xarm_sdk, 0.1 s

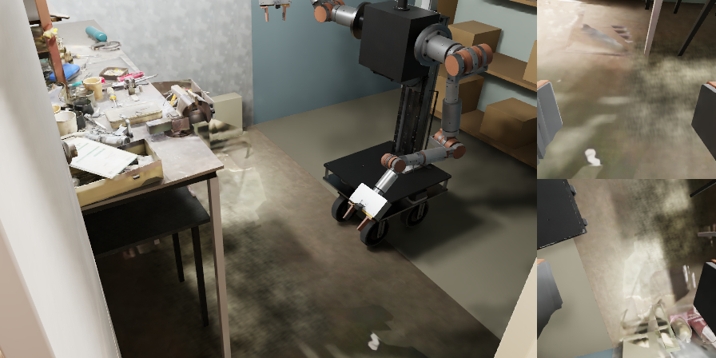R 496 -372 192, 6 17 -98, 95 -32 1, 72. L 657 460 -386, 73 1 -68, 1 -100 0, 72. Base. Head 0 2. Camera 1709 1515 788, -44 -71 -56, -85 53 0
right.set_servo_cartesian([496.4, -371.6, 191.9, 179.6, -10.6, 71.6])
right.set_gripper_position(849)
left.set_servo_cartesian([657.0, 459.6, -385.7, 179.9, -47.3, 0.8])
left.set_gripper_position(848)
base.move(0.0, 0.0, 0.0)
head.move(0.0, 2.3)

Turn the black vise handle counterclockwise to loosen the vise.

right.set_servo_cartesian([496.5, -371.6, 191.9, 179.7, -10.6, 71.5])
right.set_gripper_position(848)
left.set_servo_cartesian([656.8, 459.7, -385.9, 180.0, -47.2, 0.8])
base.move(9.3, 3.3, 0.3)
